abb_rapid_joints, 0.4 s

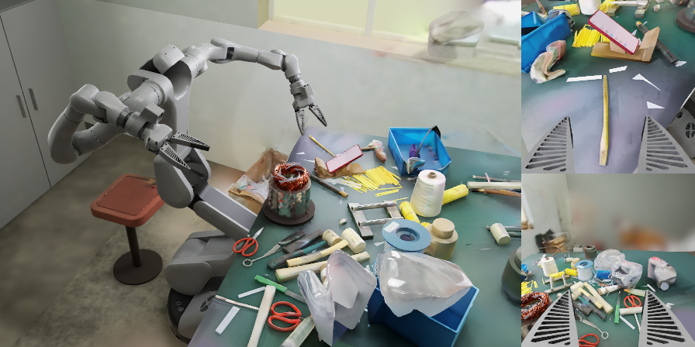R joints -135 -10 136 -168 142 -70 -7, 270 -334 413, 93 0 -36, -1 -100 -1, 119. L joints 141 74 -47 -81 -35 11 -59, 416 561 77, 51 -33 -79, -65 -75 -11, 119. Camera 899 -1457 1226, -29 77 -56, 94 35 0
T_ROB_R: MoveAbsJ [-134.6,-9.8,136.3,-167.5,142.1,-69.6,-7.3], vmax, fine, tool0;
T_ROB_R: g_MoveTo 118.9;
T_ROB_L: MoveAbsJ [140.9,73.9,-47.4,-81.0,-34.5,10.8,-58.8], vmax, fine, tool0;
T_ROB_L: g_MoveTo 119.0;

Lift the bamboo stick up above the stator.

T_ROB_R: g_MoveTo 119.5;
T_ROB_L: MoveAbsJ [140.3,75.4,-45.7,-78.9,-33.0,7.8,-58.8], vmax, fine, tool0;
T_ROB_L: g_MoveTo 118.8;
